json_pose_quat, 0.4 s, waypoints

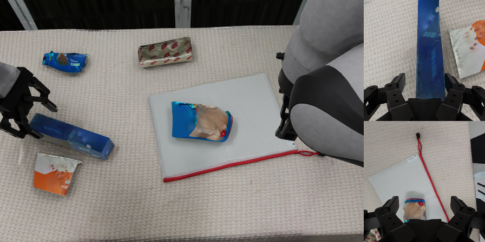R 370 -193 227, 0 0 -100, -98 19 0, 85. L 437 323 48, -14 -42 -90, -94 35 -2, 64. Camera 82 -1 824, 41 0 -91, -1 -100 0
{"right": {"position": [0.370, -0.193, 0.227], "rotation": [0.003, -0.636, 0.772, 0.000], "gripper": 0.085}, "left": {"position": [0.437, 0.323, 0.048], "rotation": [0.181, 0.555, -0.801, 0.136], "gripper": 0.064}}

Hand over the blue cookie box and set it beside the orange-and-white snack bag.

{"left": {"position": [0.439, 0.349, 0.133], "rotation": [0.188, 0.558, -0.798, 0.127], "gripper": 0.085}}
